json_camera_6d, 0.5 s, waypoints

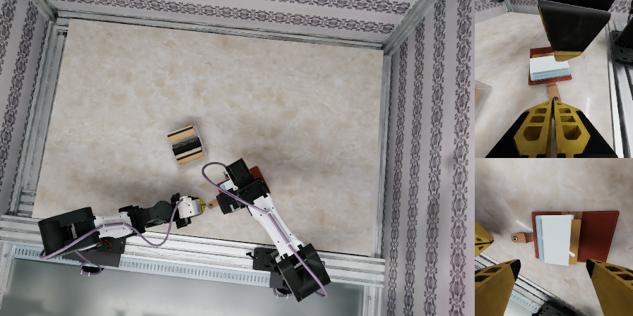R 7 118 1387, -18 11 98, 89 -40 21, 92. L -111 150 1400, 84 -14 53, 27 95 -17, 0. Camera 1451, 0 -18 -98
{"right": {"position": [0.007, 0.118, 1.387], "rotation": [-0.412, -0.911, 0.029, 0.893, -0.397, 0.214], "gripper": 0.092}, "left": {"position": [-0.111, 0.150, 1.400], "rotation": [0.474, -0.286, -0.833, 0.270, 0.947, -0.171], "gripper": 0.000}}

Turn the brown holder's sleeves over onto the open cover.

{"right": {"position": [0.005, 0.118, 1.410], "rotation": [-0.426, -0.904, 0.017, 0.902, -0.424, 0.078], "gripper": 0.093}, "left": {"position": [-0.111, 0.150, 1.400], "rotation": [0.473, -0.286, -0.833, 0.270, 0.947, -0.171], "gripper": 0.000}}
